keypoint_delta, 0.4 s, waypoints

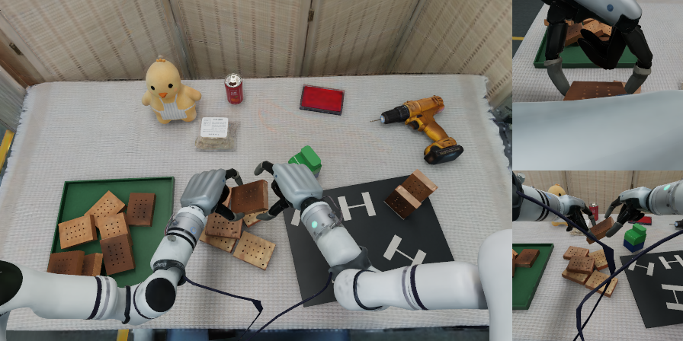R -6 726 268, -84 54 -3, -4 0 100, 91, tips -23 73 143, -26 152 150, -37 81 95, -41 87 70, -53 92 57. L -55 745 265, 70 71 2, -4 1 100, 64, tips 0 83 134, 14 139 149, 23 82 97, 37 84 82, 59 86 88. Camera 902, -2 91 41, 100 2 0

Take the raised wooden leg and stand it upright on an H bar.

R500500500497499560501499439t502512492i497487500 L499500500503499456500500545t500500500i500500500
